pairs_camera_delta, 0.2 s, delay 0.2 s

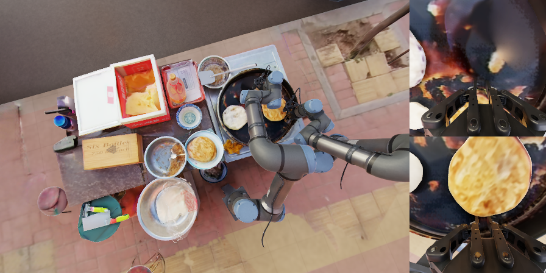R 565 -133 1258, -4 9 100, 54 -84 9, 24. L 397 -268 1275, 5 15 99, 59 -80 10, 24. Camera 1250, -1 -16 -99

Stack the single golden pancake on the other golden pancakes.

R: position x=-2 y=-1 z=+1 rotation rx=+0.0 ry=+0.1 rz=+0.0 | L: position x=+1 y=+2 z=+0 rotation rx=-0.2 ry=+0.0 rz=+0.0
